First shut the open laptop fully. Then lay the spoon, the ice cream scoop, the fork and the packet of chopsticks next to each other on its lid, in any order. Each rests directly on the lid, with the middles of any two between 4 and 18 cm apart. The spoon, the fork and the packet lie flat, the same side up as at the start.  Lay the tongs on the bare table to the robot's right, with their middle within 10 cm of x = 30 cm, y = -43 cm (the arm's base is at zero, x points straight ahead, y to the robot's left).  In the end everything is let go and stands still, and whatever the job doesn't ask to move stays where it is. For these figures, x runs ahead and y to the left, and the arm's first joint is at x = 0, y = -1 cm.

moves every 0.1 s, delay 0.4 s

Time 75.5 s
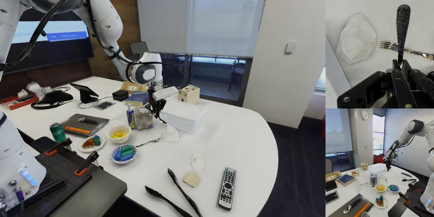C527 R481607448501600501423502436010e423468377

R421489543499491501490
R422491544499491501490
R422493545499491501490
R424495545499491500490
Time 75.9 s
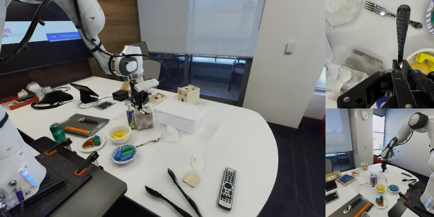C527 R455602460500600501429501430010e412462380

R424495546499491500490
R425496548499491500490
R425497552499491501490
R426498555499491501490
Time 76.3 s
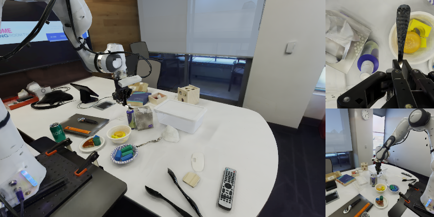C527 R430600472500600501436501423010e404461384

R426503558499491501490
R426507559499491501490
R426517559498491501490
R427525559498491501490
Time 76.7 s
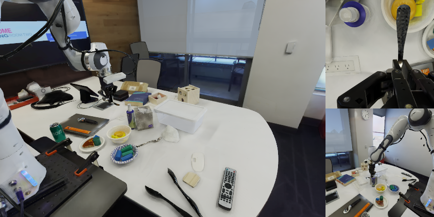C527 R405598482500600502444502417010e397462389

R430538558498491501490
R432549557498491502490
R438561554498492502490
R444570552498492501490
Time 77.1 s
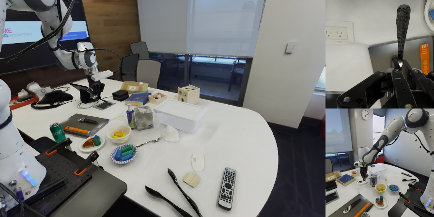C527 R381600494501600502452502412010e390468397

R451578549499492501490
R456582546499492500490
R468578539499495500490
R478572534499497499490
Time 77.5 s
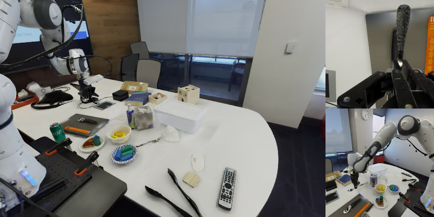C527 R360613505499600501461501408010e383482408

R490559526
R498548521
R502536517
R503527514
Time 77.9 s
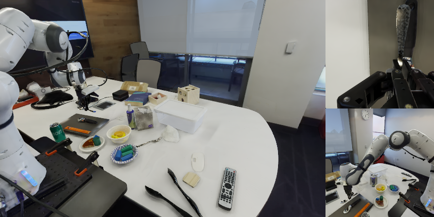C527 R347634512499600501467500406010e377500417

R503520512
R502517510
R501514508
R501513507
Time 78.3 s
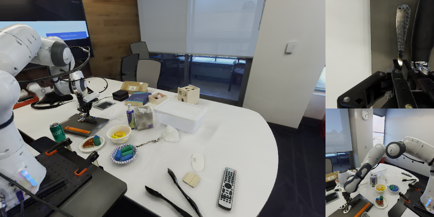C527 R346644514499600501467500406010e375512420

R502512506
R502511505
R502510505
R502510505
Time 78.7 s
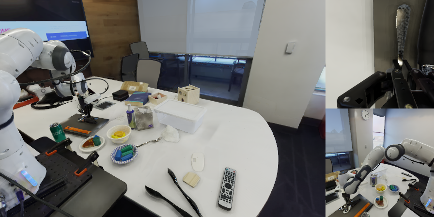C527 R346647516499600501466501406010e374516420

R502509505
R502508505
R502508504
R502508504
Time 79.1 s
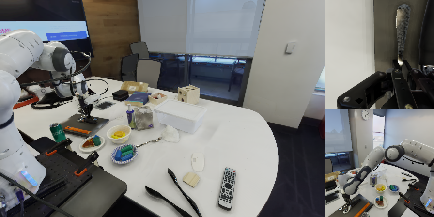C527 R346648516499600501466501406010e374517420

R502506506
R501503508
R501501507
R501501505
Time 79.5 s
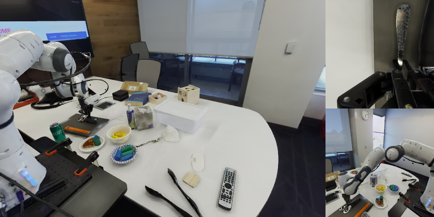C527 R346650515500600500467500405010e374518420

R500501502
hold
hold
R499501498
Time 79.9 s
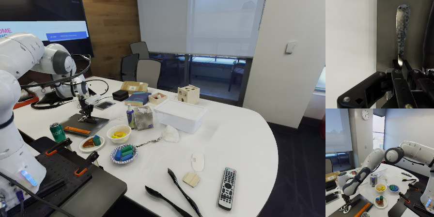C527 R347650517500600500468500405010e373520420

R499501498
R499500498500500501514
R499498498500500501514
R499497498500500501514
R500496499500500501505
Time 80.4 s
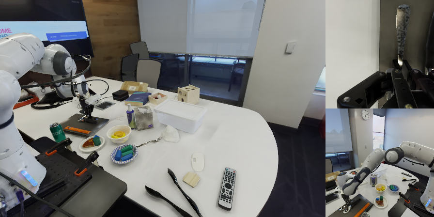C527 R347650518500600500468500405010e373521421

R500485499
R500475499
R506453495
R512431491
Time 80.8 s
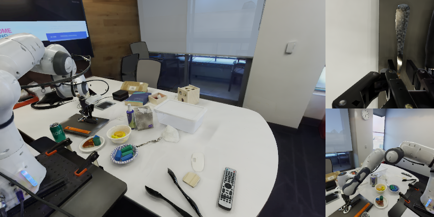C527 R347650517500600500468500405025e373521421

R532422474499506500500
R550421457499513500500
R566436439498526500506
R576451428499537500506
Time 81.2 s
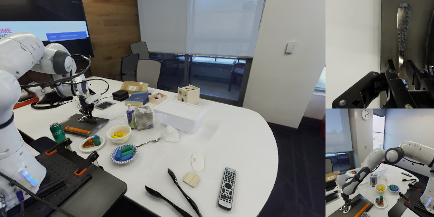C527 R347645519499600501468501405025e375516420

R579466422499544500500
R578475420500548500500
R574480422500549500500
R572481424501550500500
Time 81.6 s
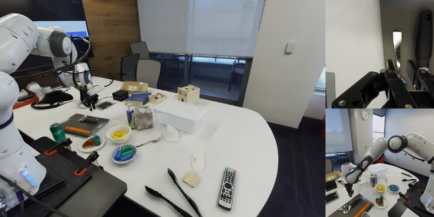C527 R364629513499600501450500413031e382498416

R570481427501550500500
R569481429501550500500
R568481430501550500500
R568482432501550499500
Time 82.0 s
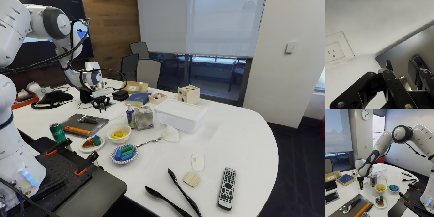C527 R391628496500600500415499447031e390484409

R567483434502550499500
R566483435502550500500
R565484437502549500500
R565485438502549500500
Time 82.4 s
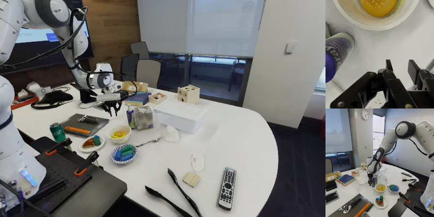C527 R416627479500600499400500495031e396477404

R565488439502550500500
R564492440502550500500
R558501445502547500500
R553509451501545500500
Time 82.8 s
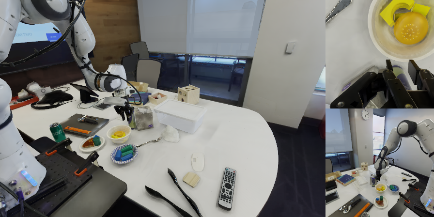C527 R441626463501600499410501543031e402474399

R535525465501536500500
R520538479501528500500
R507540493501518500500
R500537501501510500500
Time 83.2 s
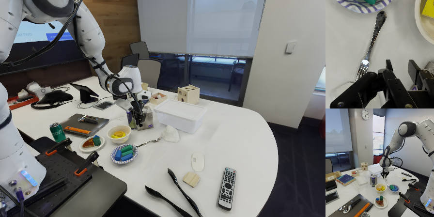C527 R464626447501600499440501580031e409474396

R497527506502506500500
R497517508502504500500
R497507507502503500500
R497500506502502500500
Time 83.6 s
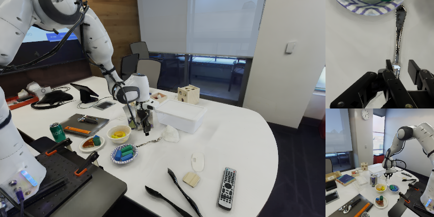C527 R470637440501600498459502591031e414480398

R496497505503502501500
R495496504503502501500
R494496503502502501500
R494496503502502501500
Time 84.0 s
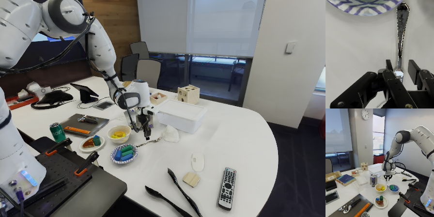C527 R470642440502600498460503592031e416485400

R495496502
R496496501
R497495499
R498495498
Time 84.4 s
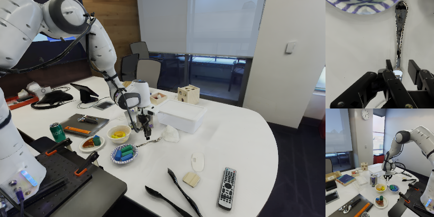C527 R470642441501600499461502592031e416486400

R498495497
R497496496
R497498496
R498499497
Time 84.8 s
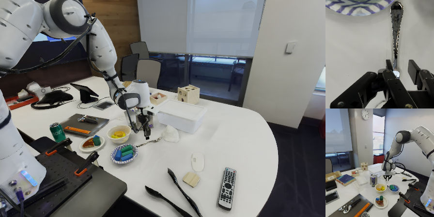C527 R470642442501600500462500593031e417485400

R499500498
hold
hold
hold
